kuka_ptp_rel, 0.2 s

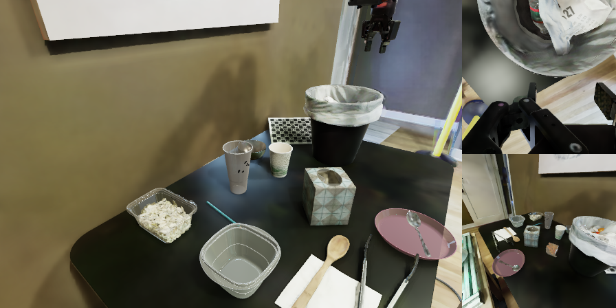R joints -35 37 -12 -57 6 94 72, 544 -490 427, -1 -1 -100, 88 -47 -1, 65. Camera 209 607 552, 63 -63 -47, -72 -70 -3

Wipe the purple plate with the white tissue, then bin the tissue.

PTP_REL {A1 0.19, A2 -0.21, A3 -0.23, A4 -0.45, A5 0.12, A6 0.22, A7 -0.06}
GRIP(64.8)
